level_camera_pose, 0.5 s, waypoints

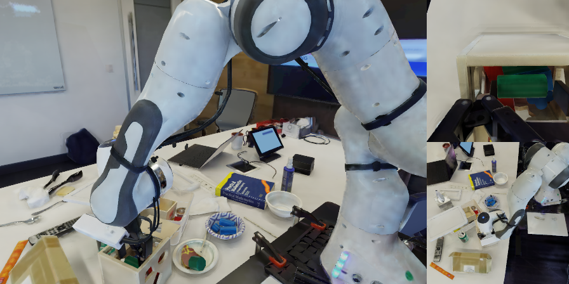R -208 539 528, 3 100 -1, -90 3 44, 65. Camera 651, 1 34 94, 100 -3 0
R448635382503600499410503544065

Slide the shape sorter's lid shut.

R447628382500600499409500542072
